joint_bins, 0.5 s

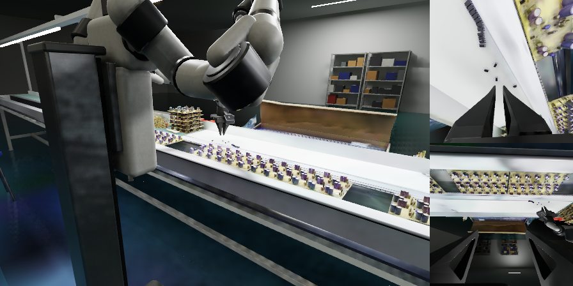R joints 47 77 108 -142 22 -68 -91, 274 -245 313, 54 1 -84, -2 100 0, 89. L joints -52 19 -57 -65 -35 2 -74, 548 94 47, 3 4 -100, -84 54 0, 13. Camera -376 -634 334, 74 62 -28, 64 -77 0

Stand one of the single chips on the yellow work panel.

128 128 128 128 128 128 128 253 130 118 135 145 119 116 130 40
